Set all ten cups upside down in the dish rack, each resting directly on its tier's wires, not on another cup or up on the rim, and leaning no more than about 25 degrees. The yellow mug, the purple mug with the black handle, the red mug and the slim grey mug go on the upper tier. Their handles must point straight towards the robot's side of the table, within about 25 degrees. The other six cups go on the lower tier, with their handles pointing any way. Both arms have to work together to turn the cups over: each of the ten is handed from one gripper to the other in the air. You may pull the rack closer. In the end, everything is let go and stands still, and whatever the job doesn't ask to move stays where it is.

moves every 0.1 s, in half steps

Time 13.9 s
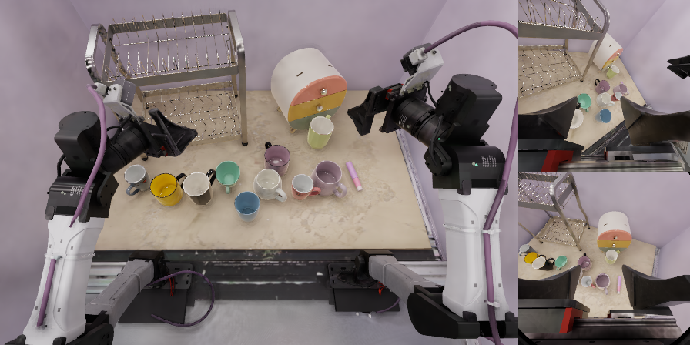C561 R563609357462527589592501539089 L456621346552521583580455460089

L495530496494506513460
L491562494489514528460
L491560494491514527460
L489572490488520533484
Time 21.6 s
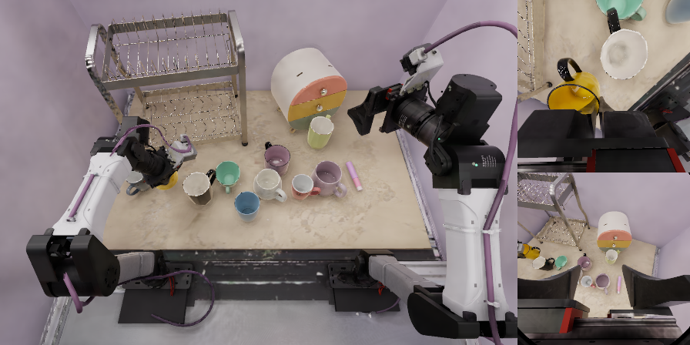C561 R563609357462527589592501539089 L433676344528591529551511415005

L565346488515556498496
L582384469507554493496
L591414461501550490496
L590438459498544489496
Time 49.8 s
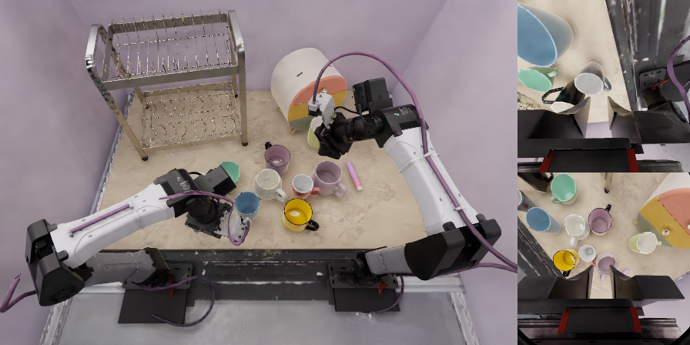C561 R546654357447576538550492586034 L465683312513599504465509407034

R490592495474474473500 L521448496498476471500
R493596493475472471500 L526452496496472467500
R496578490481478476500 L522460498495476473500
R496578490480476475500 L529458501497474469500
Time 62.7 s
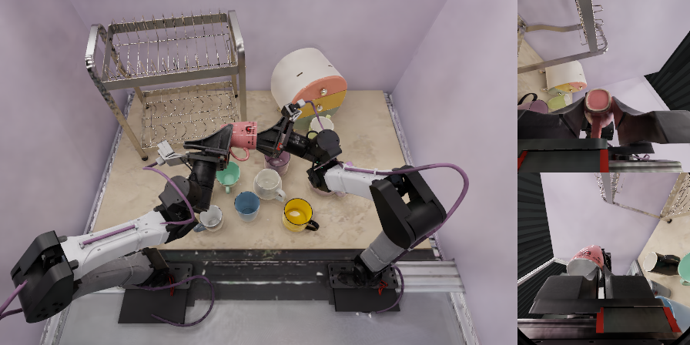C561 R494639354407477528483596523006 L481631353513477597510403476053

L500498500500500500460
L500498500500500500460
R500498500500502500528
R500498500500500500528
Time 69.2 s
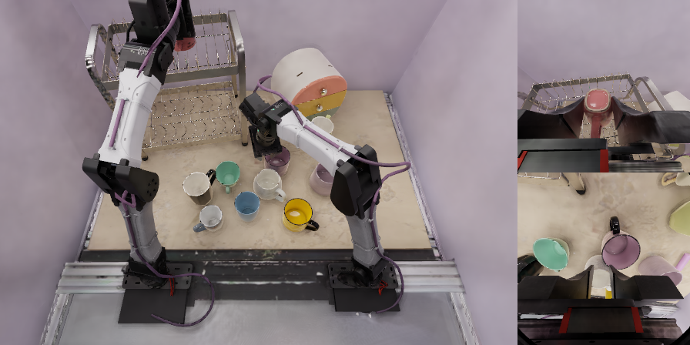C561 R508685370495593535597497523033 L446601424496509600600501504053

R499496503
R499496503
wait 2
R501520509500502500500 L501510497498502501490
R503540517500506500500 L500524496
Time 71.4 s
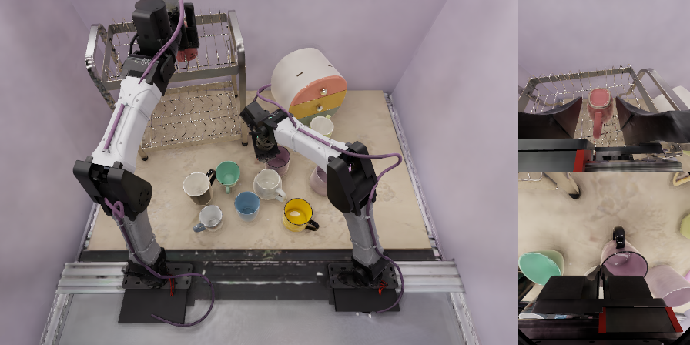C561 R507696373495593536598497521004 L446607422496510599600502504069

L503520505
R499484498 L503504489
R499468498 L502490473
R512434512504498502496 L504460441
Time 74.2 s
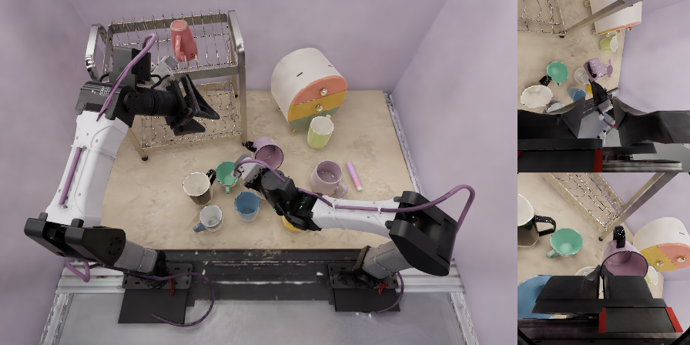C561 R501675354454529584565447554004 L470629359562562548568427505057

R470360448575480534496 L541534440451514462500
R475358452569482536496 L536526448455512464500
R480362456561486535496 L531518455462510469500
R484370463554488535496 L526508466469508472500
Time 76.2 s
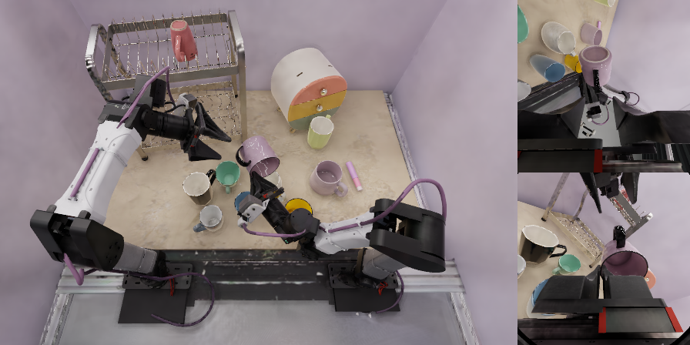C561 R497660338437482576563431535004 L479638345584552516546416528057

R496472498504498510496
R496482500 L499504503
R496486500 L500504504
R497492499 L500502504
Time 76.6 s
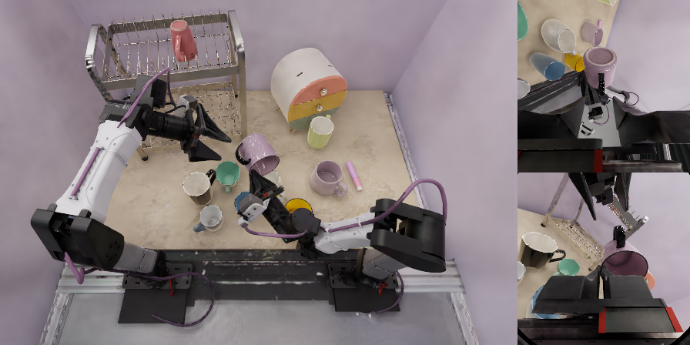C561 R496656338437478575565433535004 L479639345584552515546417530057

hold
hold
hold
hold
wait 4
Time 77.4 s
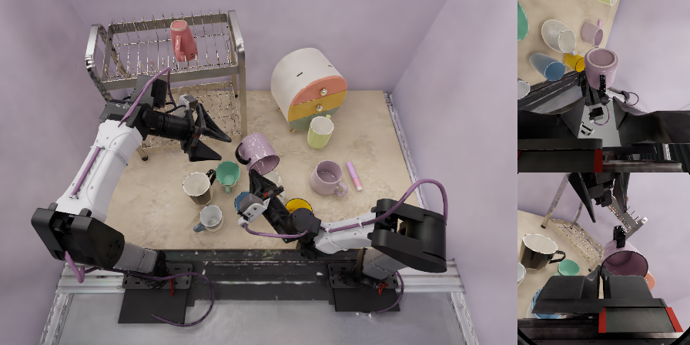C561 R496656338437477575566433535004 L479639345584552515546417530057

hold
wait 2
L525508510502502511500
L549516519503504520500
L561530524503504520500
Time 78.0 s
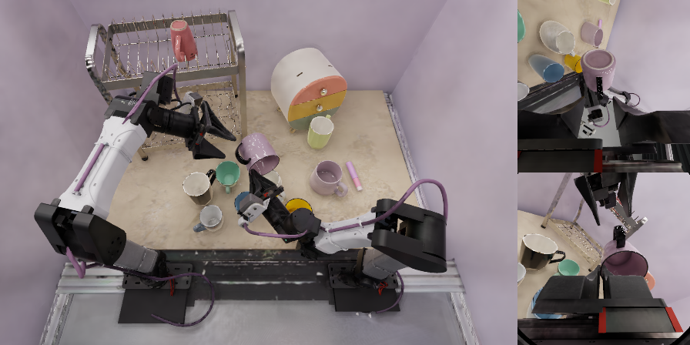C561 R496656338437477575566433535004 L484639346583555513550418527057

L560544522500500516500
L534544521502494511500
L521534522501490506500
L507530519500492504500
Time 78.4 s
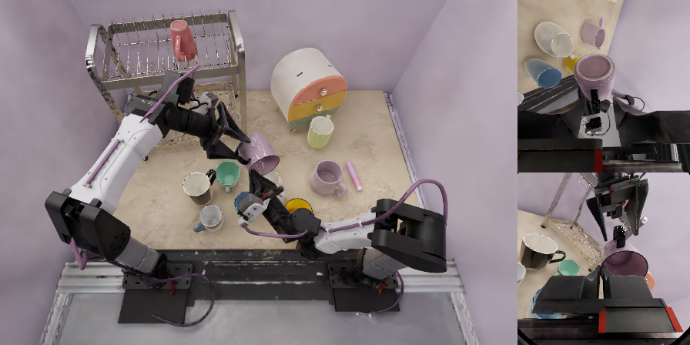C561 R496656338437477575565433535004 L491642348581557512553419526057

L501526513500492504500
L501524509500496504500
L499524505499496505500
L499522503499496505500
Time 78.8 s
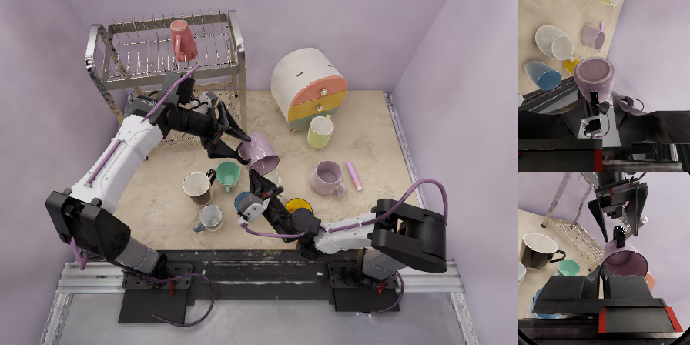C561 R496656338437478575565433535004 L491642349581557514553419527057

L499522503499496505500
L499520503499498505460
L499510503499498503460
L499502503501500502460
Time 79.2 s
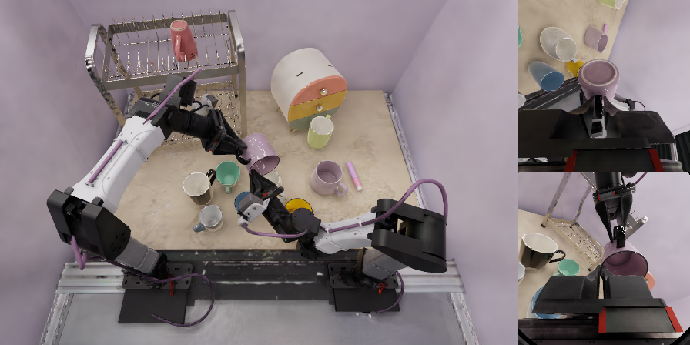C561 R496656338438478575565433534004 L491645349579559514554421528016

L500502500500500500482
L500502500500500500488
L500500500500500500488
L500500500500500500488
R498498501500498500530
R500500500500498500530
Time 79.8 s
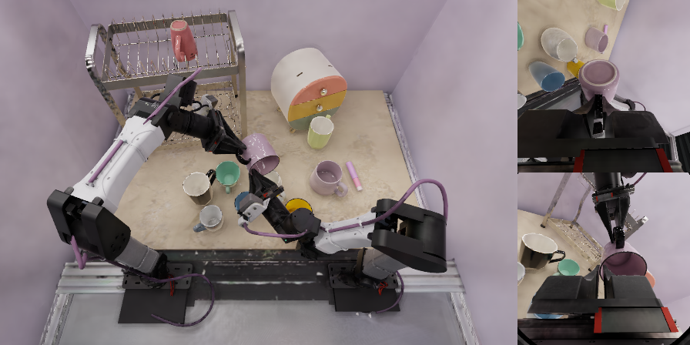C561 R496655338437477575566433535020 L490645349578560515555422529013

R500500500499500498525
R499510503 L502490496
R500516504498502492500 L504484495503504493490
R500518504498502492500 L504484495503504493490
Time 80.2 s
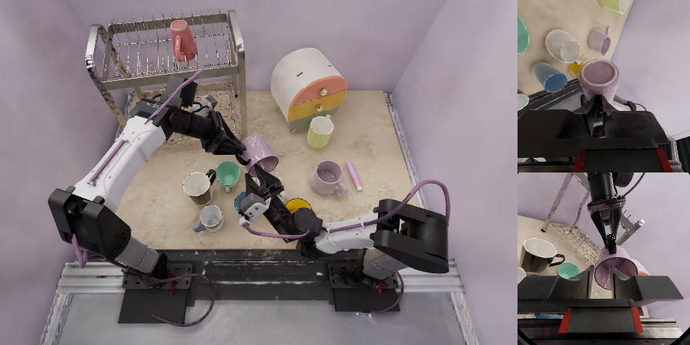C561 R496653337437475574567434534033 L490647350577562515556423530013

R500520504498502492500 L504484495501504495490
R508518486496502493500 L497482499501504495490
R515516470497502495500 L490480504501504495490
R528512443 L485480521501504495490
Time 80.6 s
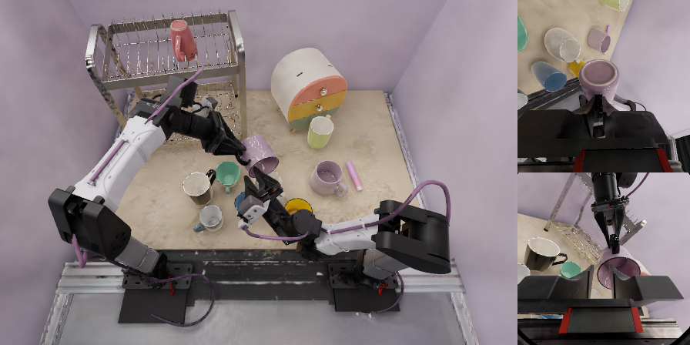C561 R495654335436476573566434536033 L490646349578561514555422530013

R545512428 L479482539504504495490
R544516450499506494500 L482484536505502497490
R534524460497502488500 L479472531520496502490
R523534465493498481500 L480454524532492506490
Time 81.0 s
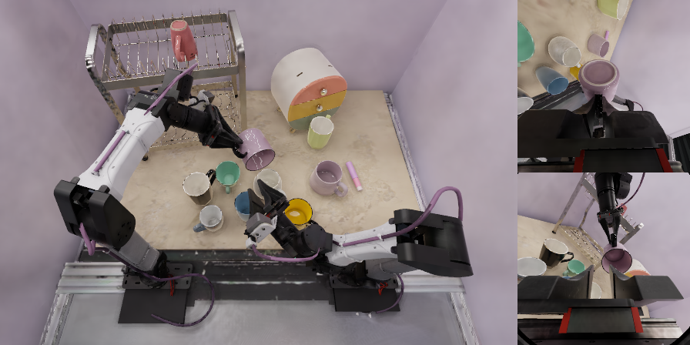C561 R498653325434476571565434538033 L488646355578561515555422530013

R507554458490488469500 L477430528548486510490
R492566453489480462500 L471408534560482515490
R480580463485474453500 L467388539570478516490
R469592465482468448500 L468378543573476516490
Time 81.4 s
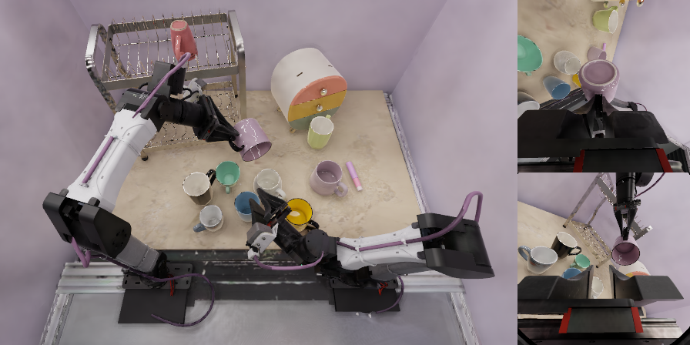C561 R498656319426488566552428545033 L485638358573561531558421519013

R460586466479464447500 L464380548573474516490
R454572467477462451500 L461382552571474517490
R464554475480472463500 L469408545556478515490
R471552483480474463500 L466402544556478515490
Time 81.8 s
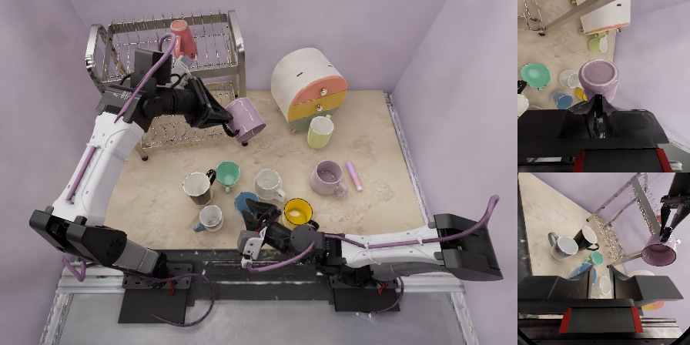C561 R492663314415509553528423558033 L481627362566556550562422506013

R475552485480474463500 L463394543559476516490
R478538490481480469500 L466398540555480513490
R476532491481478469500 L460386538559478513490
R474538488479476466500 L456376539563476515490
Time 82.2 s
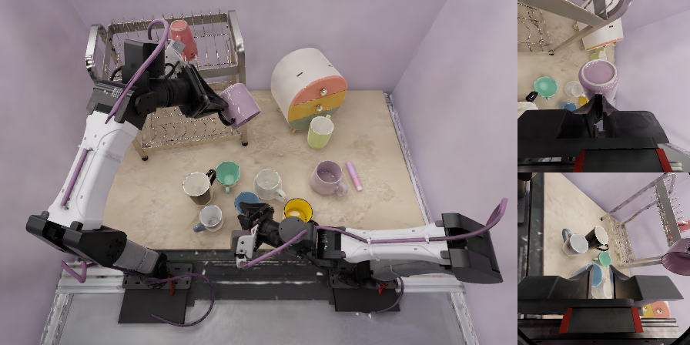C561 R488665313413524542511425565033 L478620366559552562567425498013

R479540492480480468500 L456382536559476513490
R479546492478478464500 L454368535565476514490
R480552491476476461500 L449364536565474514490
R484546493479478466500 L454374533559476513490
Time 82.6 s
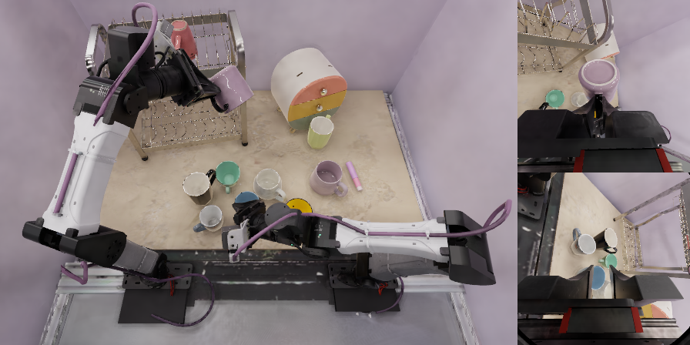C561 R484667313413539531494430571033 L474610369552544573572431490013

R481544493480476463500 L453364538565474514490
R483546492479472461500 L453362545568472515490
R484542493484476465500 L456378543559474513490
R488542496481476465500 L461376559560472515490
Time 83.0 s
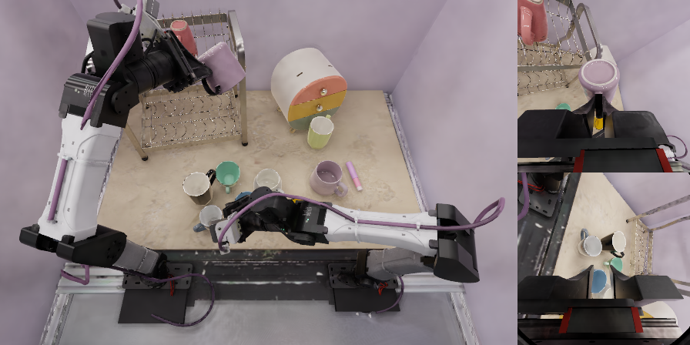C561 R480669313417552518478438575033 L471599372546532583577438482013

R490546492482472462500 L464380576562470516490
R492540495482476467500 L470394577557472517490
R495542496483476468500 L467410588553472517490
R500544493483476468500 L462418596549470519490
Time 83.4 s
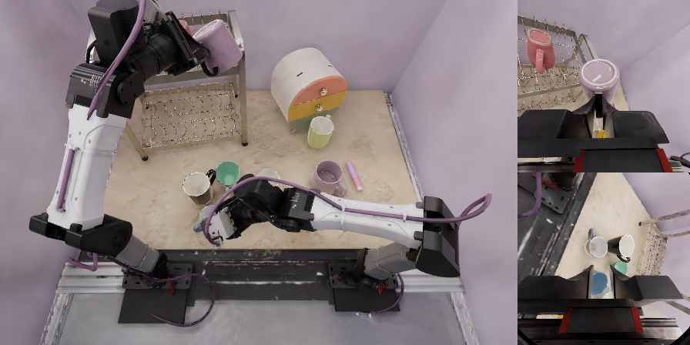C561 R477671313423564506463447576033 L470594381539523589583448477013

R496542493482476467500 L461412606552470520490
R498538497485480472500 L461414589547472516490
R501542495485480472500 L459426586545472520490
R506544494482478471500 L455434584544472522490
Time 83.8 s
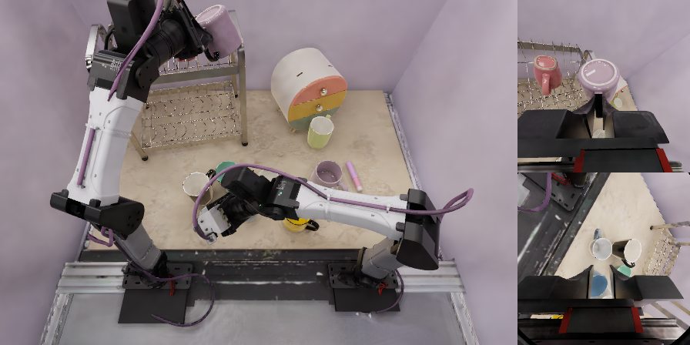C561 R475673313431572496450456575033 L470594394534519592588459476013

R501544497481476469500 L451436593546472526490
R502540496484480474500 L450438580543472521490
R507544493483480473500 L450450580538474524490
R511546491482478471500 L451460577533474527490
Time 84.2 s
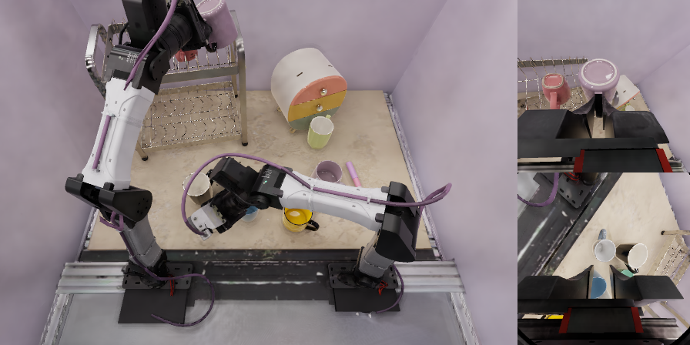C561 R473675313439578486440466572033 L468595405528515595593472477013

R504544495480478470500 L454474582528476530490
R507544496482482474500 L455478572526476527490
R514548492482482474500 L462496556518480526490
R519544489483484475500 L468508540513482525490
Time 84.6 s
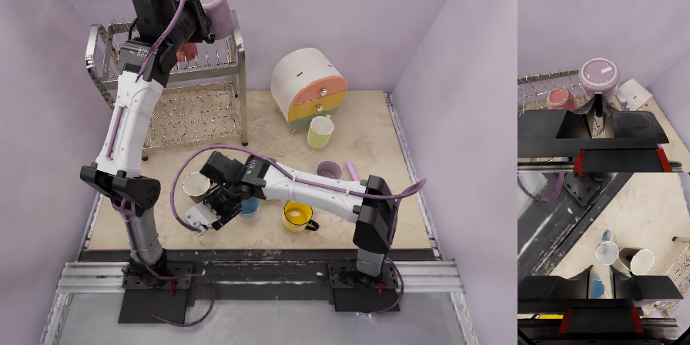C561 R472678314448582478432475569033 L467596413525511596596484477013

R514538492484484477500 L474518537510482524490
R515538493485488479500 L476528538506482522490
R516536492484490482500 L476536538504482521490
R516534492485492483500 L478540532500484519490
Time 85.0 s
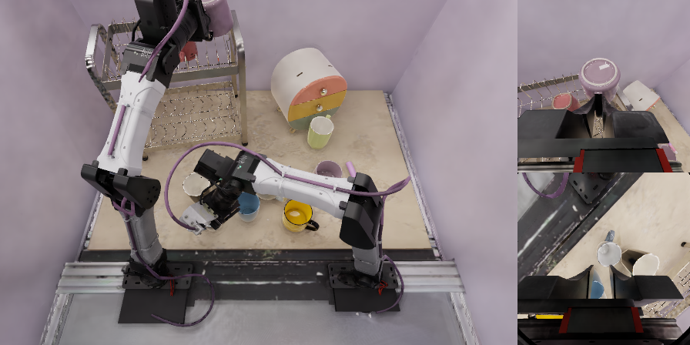C561 R471680314454585473427482566033 L466596415523508597597490478013

R515530493487492487500 L479546531497484518490
R511530495487492487500 L482550528494486518490
R513530494487492487500 L485554525491486520490
R511530495487494487500 L485560525489488521490
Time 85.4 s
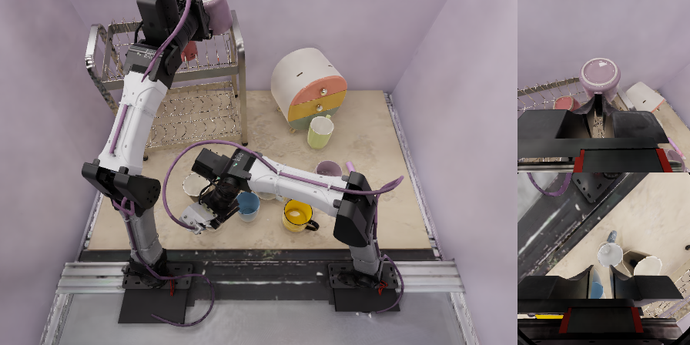C561 R471681314457585470425485564033 L466596417521506598598494479013

R513530494488494488500 L487560524488488519490
R513526494489496490500 L487560524489488516490
R513524494489498490500 L489558523487488513490
R511522495490498492500 L490558522488488512490
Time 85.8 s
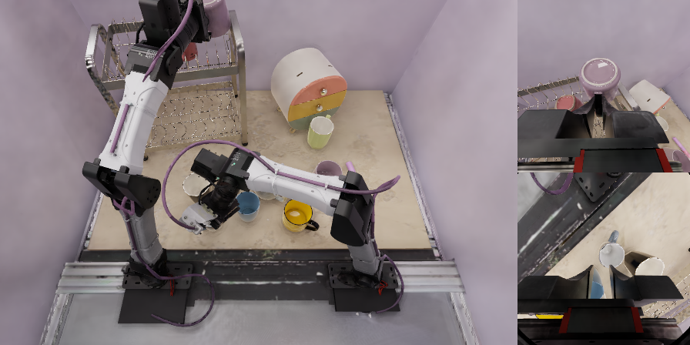C561 R472682314459586469424486563033 L465600418520510597598497480013

R510522496490498492500 L492548521490490511490
R510522496491498494500 L489514513501490506490
R507514496492500495500 L487480506508490502490
R504504495 L489480505508492502490
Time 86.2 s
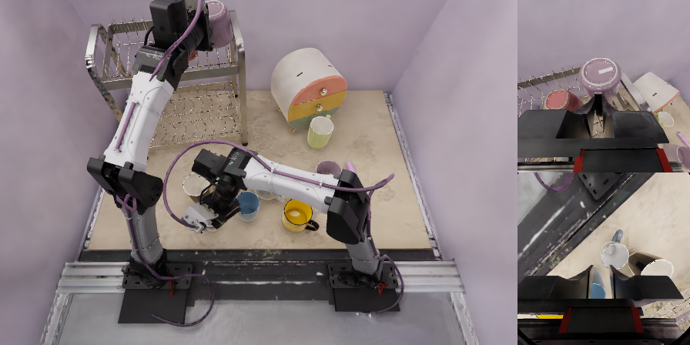C561 R473684314462586466423491563033 L466606419518516597598500481013

R501498495 L489480505507492500490
R501500497 L489482505506494499490
L493482504508496498490
L497478502508498498490
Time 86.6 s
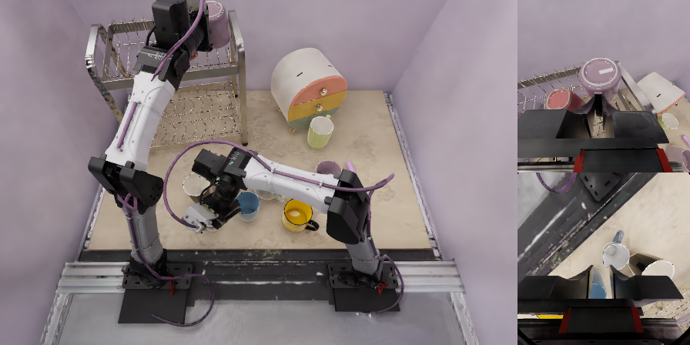C561 R473684313462586465423492563033 L465607420515517597599502484013

L497476499508500498490
L499478498507500496490
L500482496
L500484496
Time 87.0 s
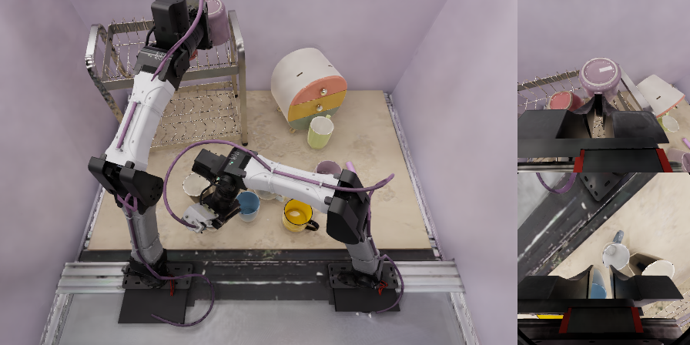C561 R473684313462586465423492563033 L465606421515514598599501485013

L500488496
L500490496
L501492495
L501492495
L500494496
L500492496
L500494496
L501494495
L500494496
L500494496
L500494496
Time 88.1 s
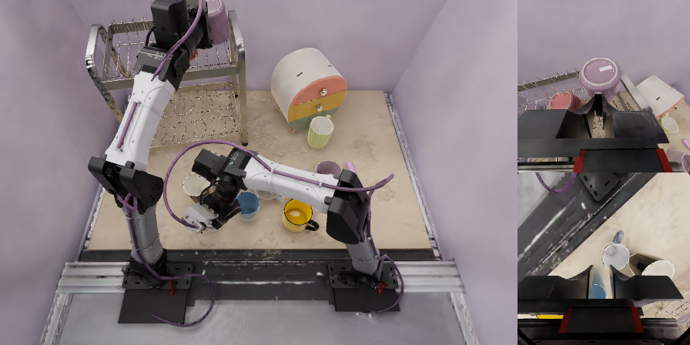C561 R473685313462585465423492563033 L465605421515514598599501485013

L500494496
L498494497
L498494497
R495522503 L497506495498500501490
R491546505502504499500 L496516493495500503490
R487564501 L493526493493498504490
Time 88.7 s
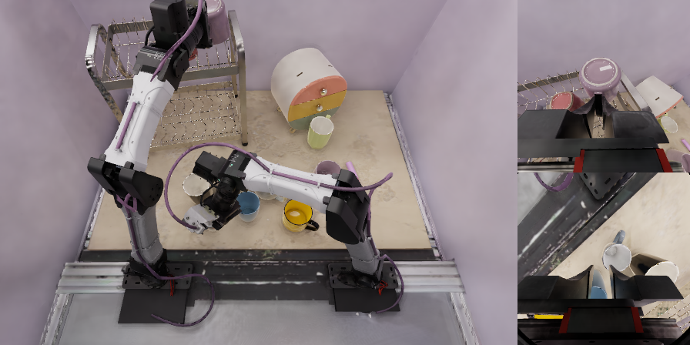C561 R473688313462586465423493564033 L465604420515513598599501485013

R480570498 L492538495490498504490
R477556500 L495548499489498505490
R478544502 L496548505489498505490
R484532500 L499546505491498505490
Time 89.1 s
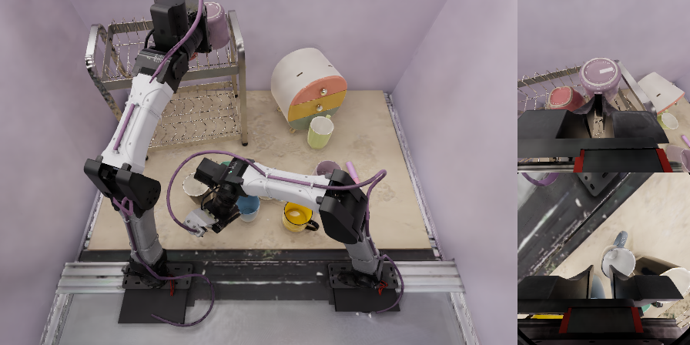C561 R471694313461585465424491565033 L464607419515516597599501485013

R490524499 L498540504491498505490
R495522499 L498534504493498504490
R497522499 L496526505495496503490
R499520498 L495522503495496503490
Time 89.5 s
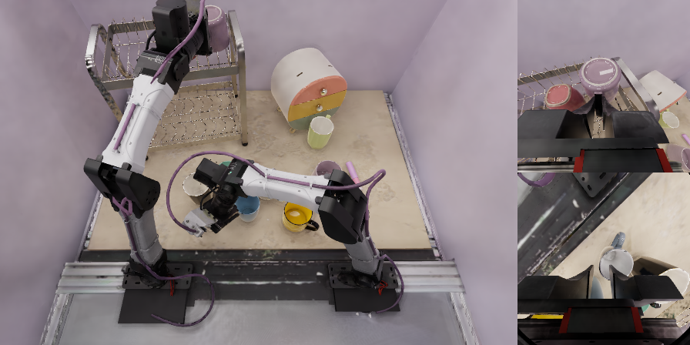C561 R471694314459585466425490565033 L464609419515518597599501485013

R500520496 L495522503495496503490
R501518497500500496466 L493522504495498503530
R499512498501500497466 L495522503495498503530
R500506500500500500479 L498524504495498503527
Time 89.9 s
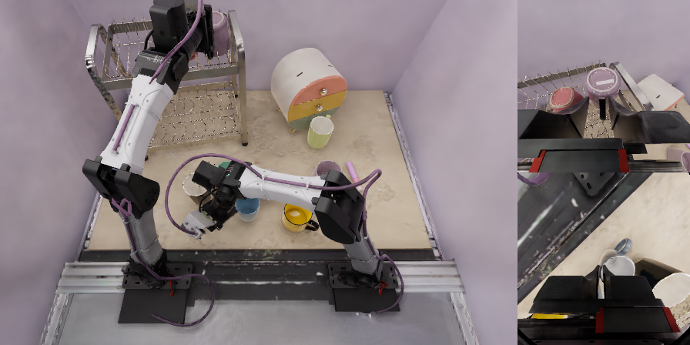C561 R470696313461586466424491565006 L464605418514513598599501485041

R504502500499500498494 L499544503487498506500
R504502500499500498494 L501564509481498507500
R504502500499500498494 L503568512481500507500
R504502500 L502560511483500506500
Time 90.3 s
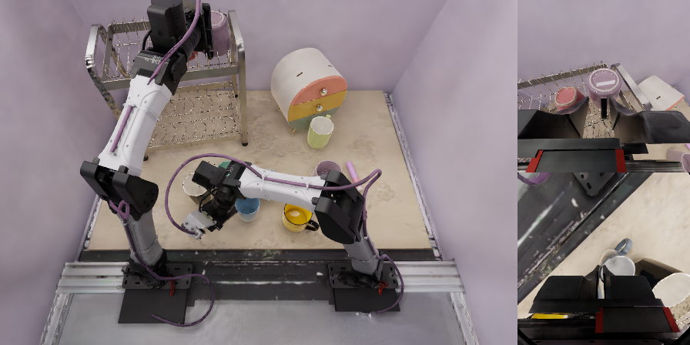C561 R470696313461586466424491565007 L463605418513514598599501487042

R504486500 L501548495485502507500
R504470500 L500528474489502505500
R507444496502500503494 L497502448493502504500
R506416494505500509493 L489462420
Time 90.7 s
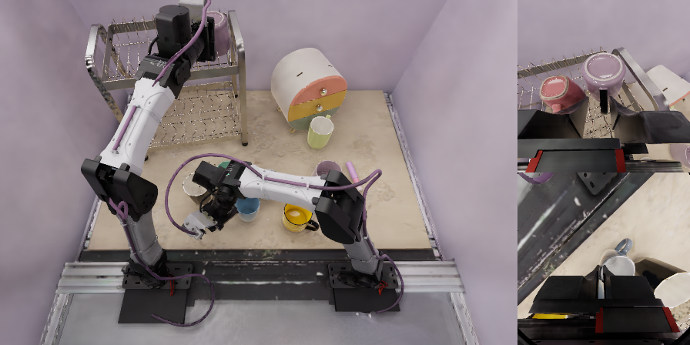C561 R471696313462586466424493565007 L463614416513522597599503486042

R502400492509500515493 L484434404
R501376495513500525493 L483432396502498487500
R496356498516498535493 L487442398498496478500
R492358502518498541493 L490460407492496472500
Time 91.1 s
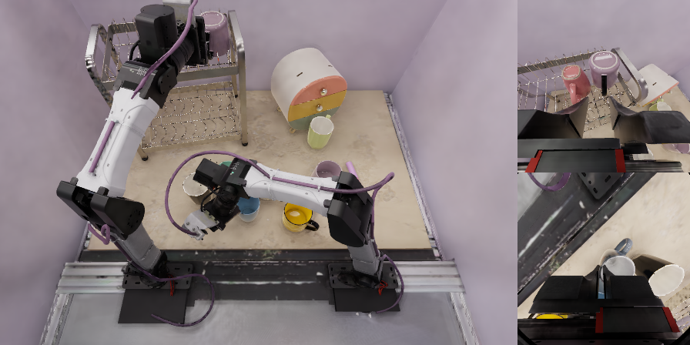C561 R473687312459586468425488565007 L461606402513521597599499487042

R496370505517498543493 L493478408488496465500
R497386507518498545494 L494488405483496461500
R494402509517496543494 L497496415484496463500
R489396516521496550493 L500496411482498459500
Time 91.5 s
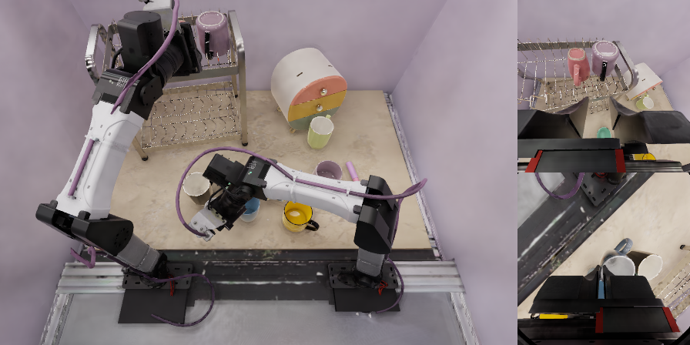C561 R475679311450582472427477564007 L458605390513526596598483491042

R483388522524494558493 L502500407482498455500
R482396525522494555493 L504504422483498461500
R482390532524494563493 L506510417482498459500
R480388536527494568494 L506512414482498455500
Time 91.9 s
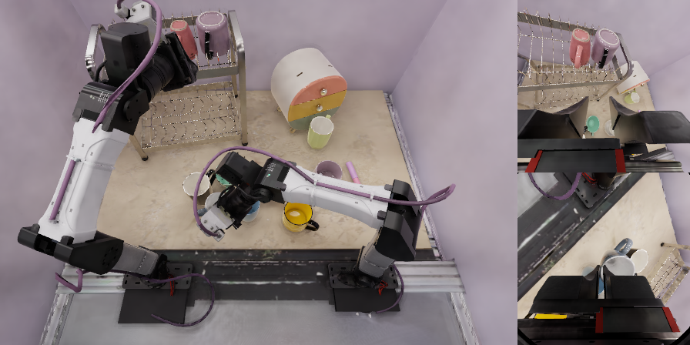C561 R477674313439576478431463562007 L457606378515532594594466497042

R480398529523492561494 L508516429484500463500
R478390532528492565494 L508516425482500459500
R472384536530490573494 L509516422482500455500
R477396531528490565494 L509518438483500461500
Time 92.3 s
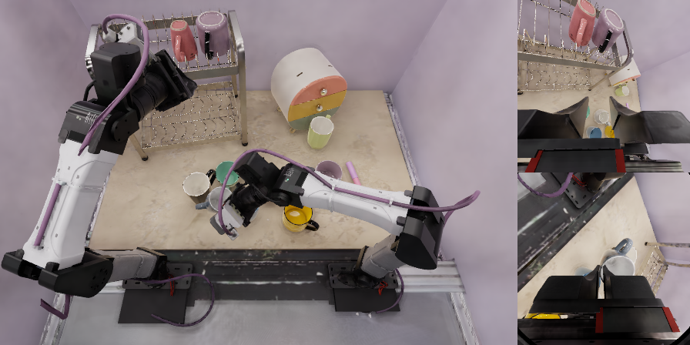C561 R479672315427566482439449560007 L458611367519537591587450502042

R481390535532490567494 L511522430481500458500
R477380540536490574494 L510522428480498456500
R479388531533490566494 L508522444483500464500
R484384535536492570494 L511524437480498460540
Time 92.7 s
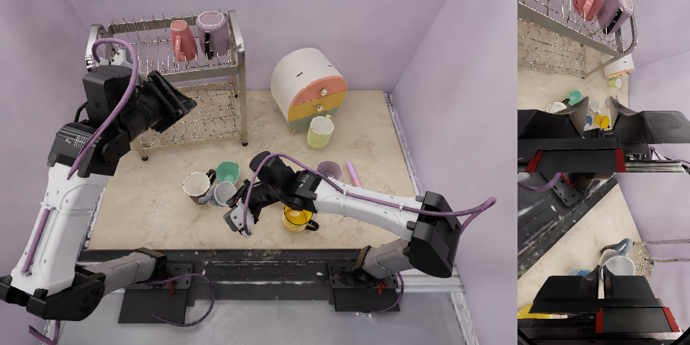C561 R480671319418555485447437558006 L458615358524542588578438508042

R483374538540490574494 L514526435479498454540
R493374542545490581494 L518542426475498447535
R500370547548492583494 L521544419473496444509
R503360543555492586494 L526538423475496443505
